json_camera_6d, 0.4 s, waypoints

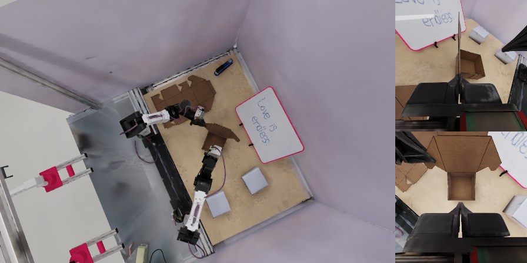R 81 126 1287, 27 -65 71, 93 36 -3, 0. L 45 -40 1350, 88 44 20, -35 86 -36, 2. Camera 1490, 0 -9 -100
{"right": {"position": [0.081, 0.126, 1.287], "rotation": [0.232, -0.673, -0.702, 0.934, 0.355, -0.031], "gripper": 0.000}, "left": {"position": [0.045, -0.040, 1.350], "rotation": [0.332, -0.247, -0.910, -0.352, 0.863, -0.362], "gripper": 0.002}}

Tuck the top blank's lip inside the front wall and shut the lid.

{"right": {"position": [0.081, 0.126, 1.288], "rotation": [0.232, -0.673, -0.702, 0.934, 0.355, -0.031], "gripper": 0.000}, "left": {"position": [0.031, -0.020, 1.357], "rotation": [0.192, 0.164, -0.968, -0.331, 0.939, 0.093], "gripper": 0.000}}
